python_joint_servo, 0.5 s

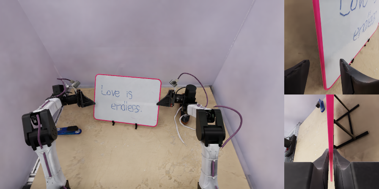R joints 0 135 89 38 -82 34, 493 -133 143, 14 99 -3, 72 -12 -69, 6. L joints 16 134 102 -21 72 16, 524 290 115, 44 -86 -26, -66 -50 56, 51. Camera -60 -42 876, 65 1 -76, 1 -100 -1
right.servo_j([0.001, 2.356, 1.554, 0.655, -1.430, 0.601])
right.gripper.move(0.006)
left.servo_j([0.274, 2.335, 1.786, -0.368, 1.250, 0.283])
left.gripper.move(0.051)

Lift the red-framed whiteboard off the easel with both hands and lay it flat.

right.gripper.move(0.000)
left.servo_j([0.253, 2.323, 1.727, -0.229, 1.245, 0.181])
left.gripper.move(0.049)
